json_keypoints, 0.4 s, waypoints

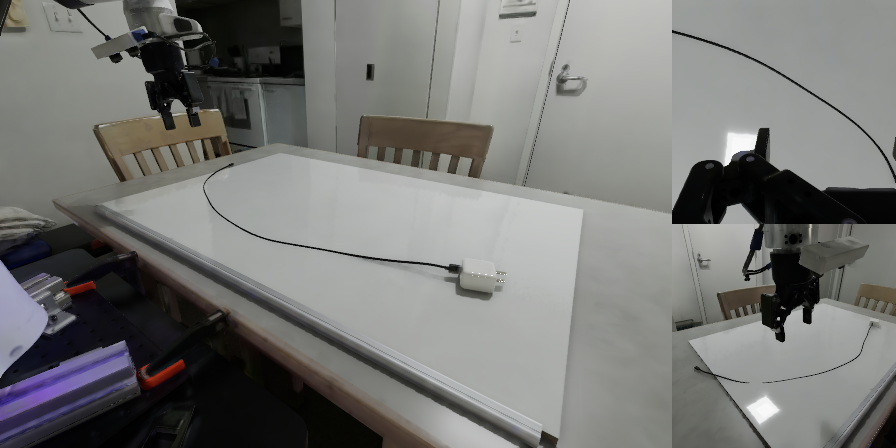R 423 279 167, 1 -16 -99, -10 98 -16, 88. Camera 37 -432 297, 71 55 -44, 61 -80 -1
{"arm": {"points": [422.1, 297.5, 285.6, 428.1, 225.6, 175.6, 417.8, 331.8, 158.7]}}

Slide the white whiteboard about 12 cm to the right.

{"arm": {"points": [394.3, 400.6, 171.9, 396.7, 329.7, 61.1, 392.5, 436.5, 45.3]}}
